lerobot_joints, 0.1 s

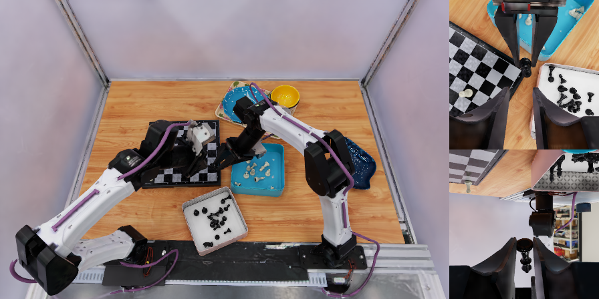R joints 35 119 99 -67 -41 94, 253 45 144, -36 55 -75, -84 -54 1, 18. L joints -35 61 56 -33 17 13, 227 94 216, 44 -67 -60, -83 -55 1, 25. Camera -169 11 958, 51 2 -86, 2 -100 -2
{"right_j1.pos": 35.3, "right_j2.pos": 119.2, "right_j3.pos": 98.5, "right_j4.pos": -67.0, "right_j5.pos": -41.5, "right_j6.pos": 94.0, "right_grip.pos": 21, "left_j1.pos": -35.5, "left_j2.pos": 60.6, "left_j3.pos": 55.7, "left_j4.pos": -33.4, "left_j5.pos": 16.5, "left_j6.pos": 12.9, "left_grip.pos": 29}

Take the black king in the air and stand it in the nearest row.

{"right_j1.pos": 35.3, "right_j2.pos": 119.2, "right_j3.pos": 98.5, "right_j4.pos": -67.0, "right_j5.pos": -41.5, "right_j6.pos": 94.0, "right_grip.pos": 0, "left_j1.pos": -36.0, "left_j2.pos": 61.1, "left_j3.pos": 55.1, "left_j4.pos": -31.1, "left_j5.pos": 16.9, "left_j6.pos": 13.1, "left_grip.pos": 30}
